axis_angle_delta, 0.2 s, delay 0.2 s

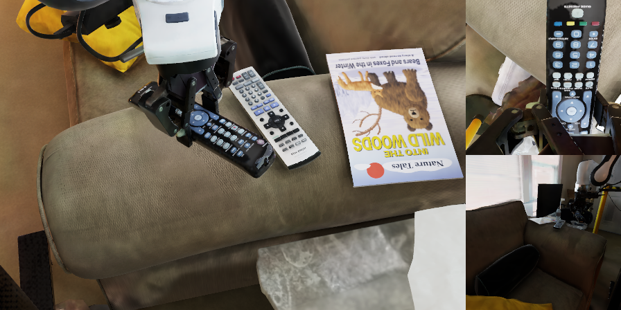R 469 -28 243, 2 -7 -100, 82 57 -2, 48. Camera 394 -432 748, 17 56 -81, 96 -29 0

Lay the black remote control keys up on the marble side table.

position: 4.7 -5.8 -1.2; rotation: 0.09 0.11 0.99 15.1; gripper: 0.8
